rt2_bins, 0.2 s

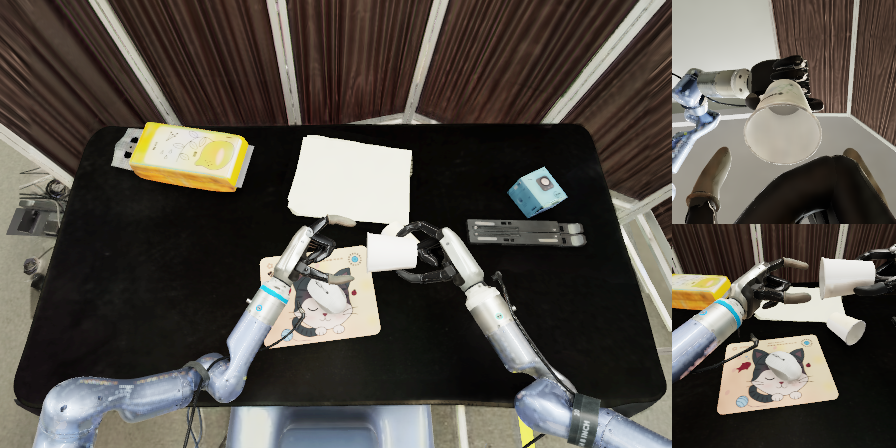R 424 -129 215, 3 100 -4, 98 -2 19, 57, tips -19 87 127, -34 132 142, -31 77 86, -48 80 77, -59 83 58. L 427 -35 209, -6 -97 25, 99 -2 14, 89, tips 12 78 132, 25 157 140, 27 84 83, 38 88 64, 54 84 56. Camera 223 -20 854, 37 2 -93, 2 -100 -1

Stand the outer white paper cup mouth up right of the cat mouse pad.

0 128 128 128 128 128 128 116 128 128 128 128 128 128 128 128 128 128 128 128 128 128 128 127 115 129 128 128 129 37 128 128 128 128 128 128 128 128 128 128 128 128 128 128 128
